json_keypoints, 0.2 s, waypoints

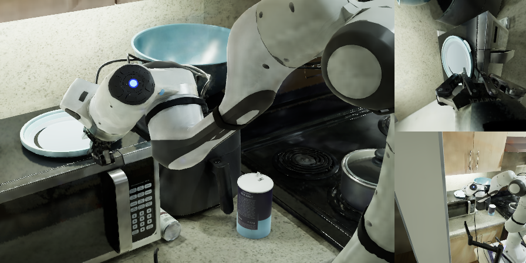R 608 252 317, 76 -4 -65, -65 2 -76, 31. Camera -458 638 904, 76 -46 -45, -52 -85 0
{"arm": {"points": [517.1, 256.3, 395.9, 624.5, 251.1, 336.7, 590.9, 252.0, 297.9]}}

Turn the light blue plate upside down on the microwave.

{"arm": {"points": [538.5, 257.6, 379.6, 645.8, 253.1, 320.1, 611.7, 254.2, 281.1]}}
